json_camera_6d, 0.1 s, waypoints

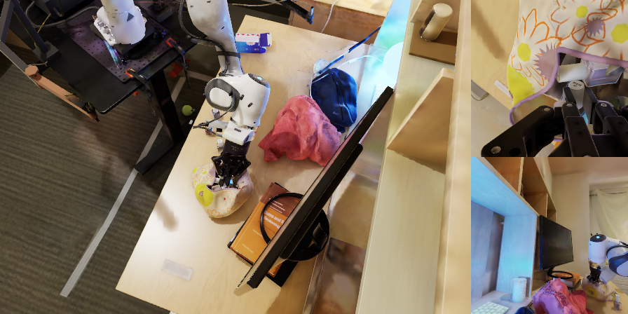R -35 80 1148, -29 86 42, 86 5 51, 16. Camera 1138, -1 -45 -89
{"arm": {"position": [-0.035, 0.080, 1.148], "rotation": [-0.419, -0.505, 0.755, 0.860, 0.045, 0.508], "gripper": 0.016}}

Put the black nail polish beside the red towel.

{"arm": {"position": [-0.035, 0.062, 1.138], "rotation": [-0.425, -0.523, 0.739, 0.853, 0.041, 0.520], "gripper": 0.006}}
